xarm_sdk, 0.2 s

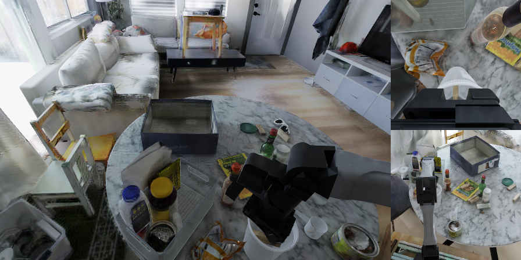R 383 150 99, 9 0 -100, 15 -99 1, 12. Camera 378 444 583, 57 -55 -62, -66 -75 5
arm.set_servo_cartesian([383.3, 150.4, 99.1, 179.5, -5.2, 8.7])
arm.set_gripper_position(135)

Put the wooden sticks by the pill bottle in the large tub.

arm.set_servo_cartesian([385.0, 146.9, 96.8, 179.7, -6.0, 8.6])
arm.set_gripper_position(59)
